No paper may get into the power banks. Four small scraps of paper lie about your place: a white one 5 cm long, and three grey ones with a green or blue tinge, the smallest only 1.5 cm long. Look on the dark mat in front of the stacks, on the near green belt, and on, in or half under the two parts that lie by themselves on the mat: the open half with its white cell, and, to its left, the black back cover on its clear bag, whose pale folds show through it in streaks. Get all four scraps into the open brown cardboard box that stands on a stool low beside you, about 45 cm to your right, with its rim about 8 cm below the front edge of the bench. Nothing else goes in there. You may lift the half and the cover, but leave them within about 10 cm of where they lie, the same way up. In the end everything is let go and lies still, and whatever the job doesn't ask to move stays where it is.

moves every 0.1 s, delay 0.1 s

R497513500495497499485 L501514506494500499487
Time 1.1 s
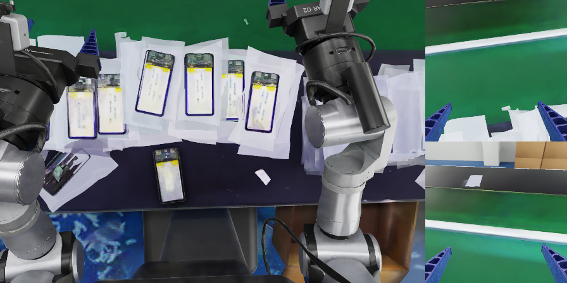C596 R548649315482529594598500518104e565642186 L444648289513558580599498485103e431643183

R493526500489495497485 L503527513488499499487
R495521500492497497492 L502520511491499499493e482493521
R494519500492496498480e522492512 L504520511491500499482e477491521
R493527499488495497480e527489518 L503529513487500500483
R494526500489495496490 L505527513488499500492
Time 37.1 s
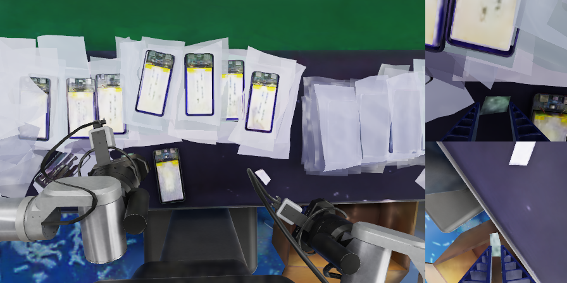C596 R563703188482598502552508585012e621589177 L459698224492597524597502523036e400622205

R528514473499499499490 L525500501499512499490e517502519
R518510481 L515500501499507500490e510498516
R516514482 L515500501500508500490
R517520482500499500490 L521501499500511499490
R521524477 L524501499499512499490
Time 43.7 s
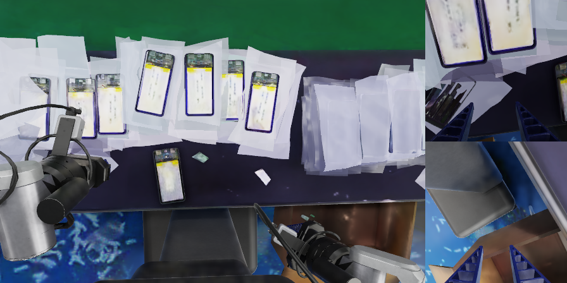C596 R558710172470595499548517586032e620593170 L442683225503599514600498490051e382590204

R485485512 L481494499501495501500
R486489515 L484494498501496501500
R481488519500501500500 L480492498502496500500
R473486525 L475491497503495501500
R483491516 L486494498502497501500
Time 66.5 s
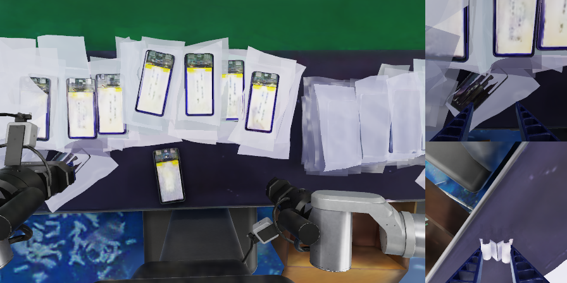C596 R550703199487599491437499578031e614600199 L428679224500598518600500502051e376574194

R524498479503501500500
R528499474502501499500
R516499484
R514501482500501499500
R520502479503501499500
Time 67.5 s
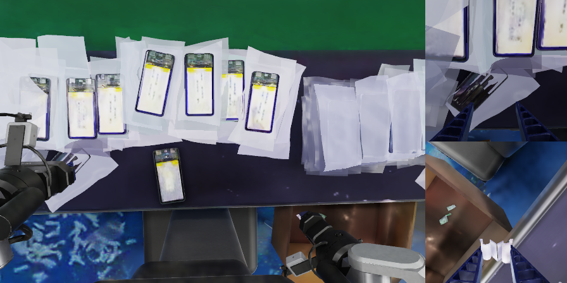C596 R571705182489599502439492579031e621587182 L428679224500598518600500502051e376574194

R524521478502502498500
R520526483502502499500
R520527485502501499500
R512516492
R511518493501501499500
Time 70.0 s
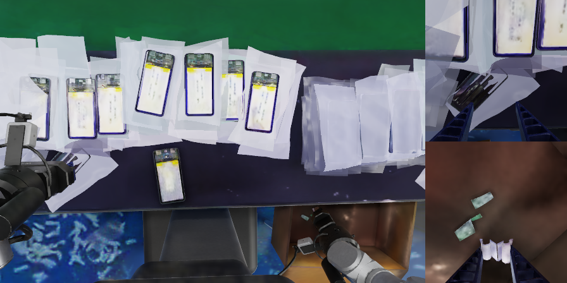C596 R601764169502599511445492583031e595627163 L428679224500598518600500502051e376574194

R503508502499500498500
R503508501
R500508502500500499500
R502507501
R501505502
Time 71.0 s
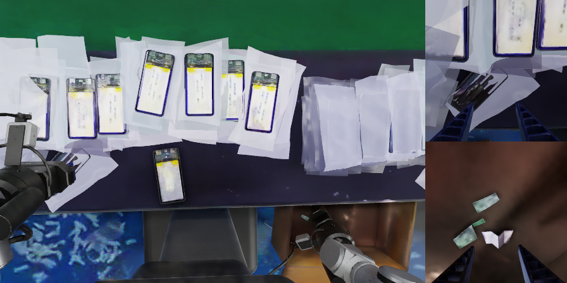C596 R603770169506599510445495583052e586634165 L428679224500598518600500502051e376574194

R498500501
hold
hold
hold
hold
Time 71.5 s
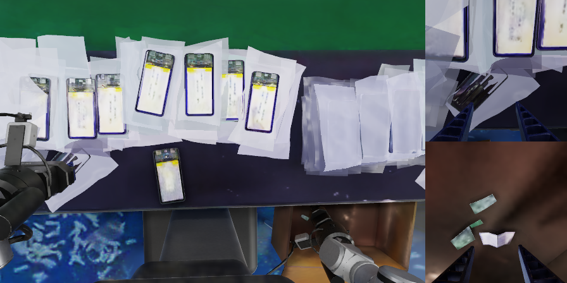C596 R602770170506599510445495583052e586634165 L428679224500598518600500502051e376574194

hold
hold
hold
hold
hold
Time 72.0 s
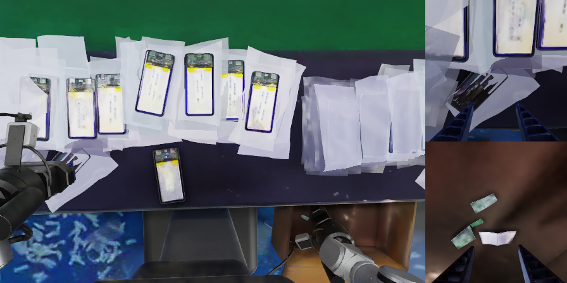C596 R602770170506599510445495583052e588632165 L428679224500598518600500502051e376574194

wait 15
R500492501
R500484499
R498472499
R495459498
R495450497
R494447496
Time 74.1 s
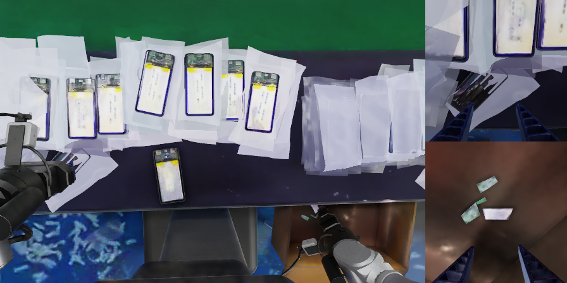C596 R604755170507599510445495583052e603619164 L428679224500598518600500502051e376574194

R494447496
R495447497
R495447497
R496447497
R497447496
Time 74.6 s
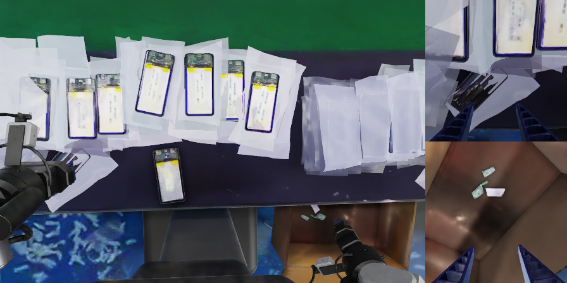C596 R604727169507599510444495583052e618595167 L428679224500598518600500502051e376574194

R498456497
R498465497
R498482498
R499496499
hold
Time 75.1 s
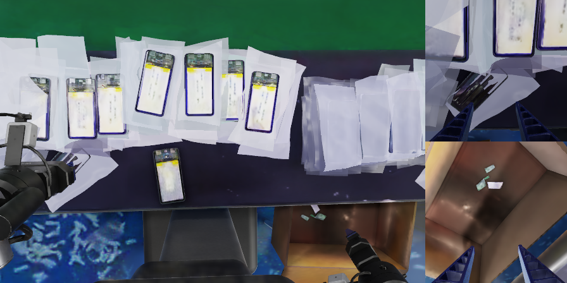C596 R603709168506599510445495583052e622580170 L428679224500598518600500502051e376574194

hold
hold
hold
hold
hold
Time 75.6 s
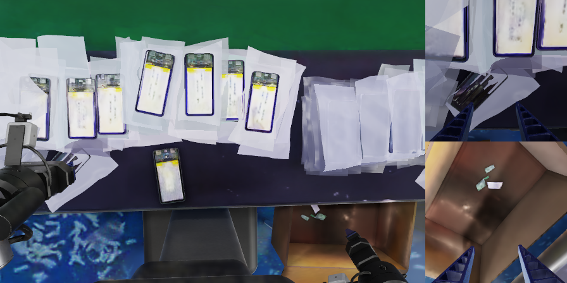C596 R603709168506599510445495583052e622580170 L428679224500598518600500502051e376574194

hold
hold
hold
hold
hold
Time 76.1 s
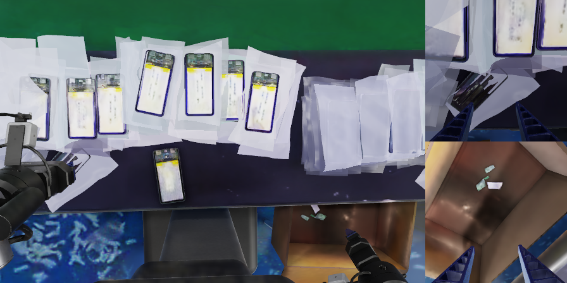C596 R603710168506599510445495583052e622580170 L428679224500598518600500502051e376574194

hold
hold
hold
hold
hold
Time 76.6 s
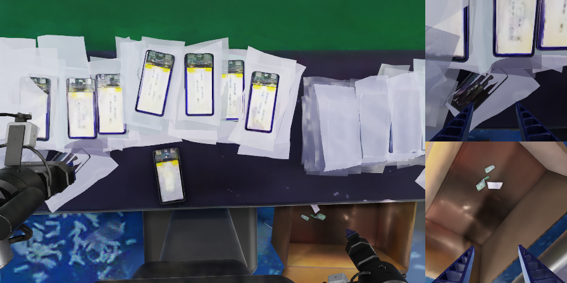C596 R603710168506599510445495583052e622580170 L428679224500598518600500502051e376574194

done
